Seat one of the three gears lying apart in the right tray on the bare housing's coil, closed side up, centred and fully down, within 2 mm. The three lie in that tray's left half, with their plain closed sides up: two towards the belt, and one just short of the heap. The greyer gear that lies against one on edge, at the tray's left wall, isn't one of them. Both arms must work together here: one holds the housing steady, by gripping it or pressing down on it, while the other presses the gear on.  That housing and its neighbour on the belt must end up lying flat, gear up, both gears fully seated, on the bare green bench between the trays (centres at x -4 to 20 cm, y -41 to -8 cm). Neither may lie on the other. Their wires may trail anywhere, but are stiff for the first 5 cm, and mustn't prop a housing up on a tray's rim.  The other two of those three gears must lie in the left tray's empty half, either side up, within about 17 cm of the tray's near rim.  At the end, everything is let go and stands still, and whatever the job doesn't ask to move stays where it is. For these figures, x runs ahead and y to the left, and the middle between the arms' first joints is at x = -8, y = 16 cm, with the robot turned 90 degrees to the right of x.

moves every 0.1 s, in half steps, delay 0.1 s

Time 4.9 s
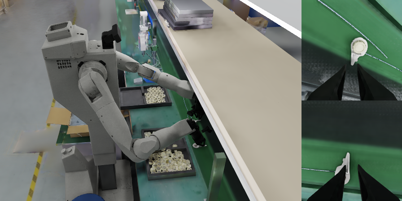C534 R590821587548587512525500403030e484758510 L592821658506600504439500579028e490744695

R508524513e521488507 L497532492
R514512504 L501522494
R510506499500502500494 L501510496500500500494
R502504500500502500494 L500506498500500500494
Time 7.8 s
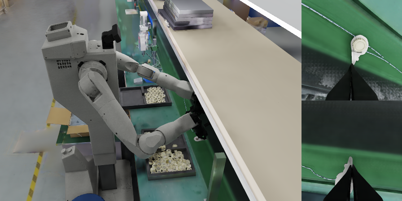C534 R593810590547587513526500403003e491750508 L590820657505600504441500580000e489745697

L504496503
L502496500
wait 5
L492490497502496502524
L483478492502494500524
L484488488498496500520
L487508492498498500506
L490518499
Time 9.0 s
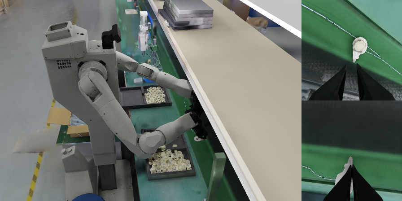C534 R593810590547587513526500403003e492750508 L588815655506600504438500579027e488745698

L492512499
L496506499
hold
hold
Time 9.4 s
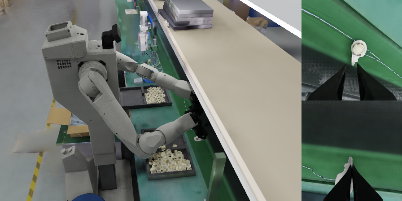C534 R593810590547587513526500403003e492750508 L587818655505600504438500578028e487746698

hold
L500516502
L499534504
L497542506
L494542499
L497532493
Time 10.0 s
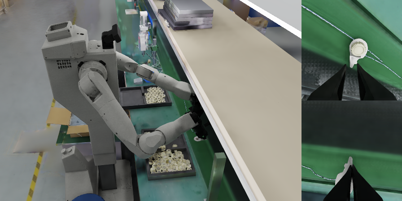C534 R593810590547587513526500403003e492750508 L588823657506600505437500578028e487747697

L499522494
L499510496500500500491
L498504498500500500491
L498504498500500502485
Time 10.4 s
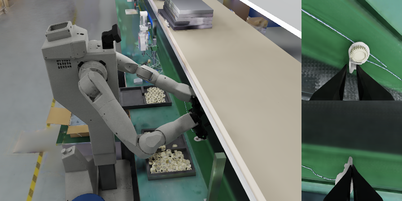C534 R593810590547587513526500403003e492750508 L588826657506600505437500578018e487748696

L498504498500500502487
L496502497500500500490
L496504497
L496504499
